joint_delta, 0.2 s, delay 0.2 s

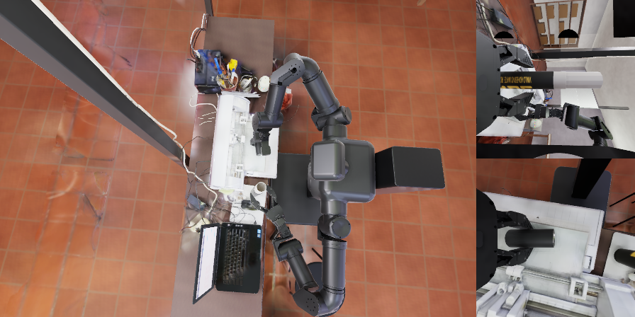R joints 44 -145 -24 -137 -69 36 16, 301 -206 53, -1 0 -100, 98 18 -2, 48. L joints 85 90 30 -137 37 -36 16, 310 90 232, 65 -76 0, -76 -65 0, 71. Camera 399 186 1367, 2 -21 -98, -100 -8 0

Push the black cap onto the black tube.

R299613524444524487656457 L500500500500500500500501
